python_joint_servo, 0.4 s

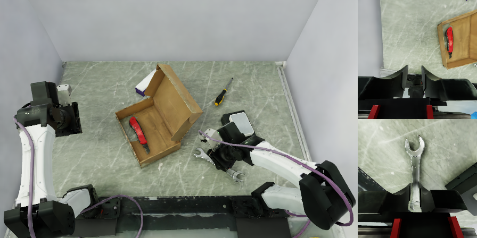R joints 33 67 29 -29 -11 -18, 166 -170 32, 22 37 -90, 80 -59 -4, 21. L joints 12 62 67 -66 1 1, 218 353 215, 49 9 -87, 19 -98 1, 40. Camera -189 2 958, 52 -1 -85, -1 -100 1
right.servo_j([0.580, 1.176, 0.507, -0.505, -0.190, -0.307])
right.gripper.move(0.021)
left.servo_j([0.206, 1.078, 1.170, -1.158, 0.014, 0.017])
left.gripper.move(0.040)

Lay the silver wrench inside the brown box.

right.servo_j([0.832, 1.019, 0.761, -0.796, -0.047, -0.069])
right.gripper.move(0.000)
